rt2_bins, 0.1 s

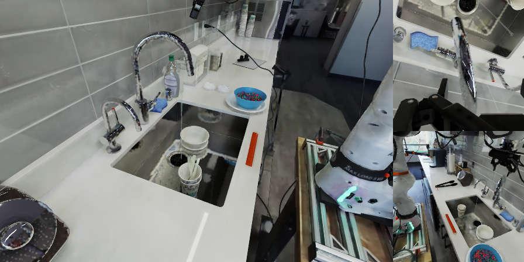R 609 -151 596, 24 25 -94, -45 88 12, 88. Camera 302 552 685, 28 -75 -60, -92 -39 6

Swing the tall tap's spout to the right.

0 128 128 128 128 128 128 0
